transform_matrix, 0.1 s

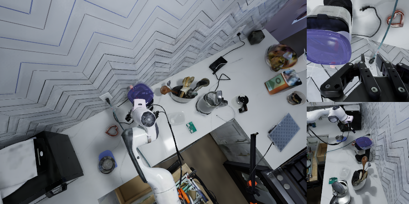R 707 -144 374, 47 8 -88, -17 99 0, 31. Camera 426 -112 1348, 24 -18 -95, -60 -80 0
matrix: -0.868 -0.171 0.466 0.707 -0.151 0.985 0.080 -0.144 -0.473 -0.001 -0.881 0.374; gripper: 0.031

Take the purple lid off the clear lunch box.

matrix: -0.864 -0.179 0.470 0.727 -0.161 0.984 0.080 -0.170 -0.476 -0.006 -0.879 0.369
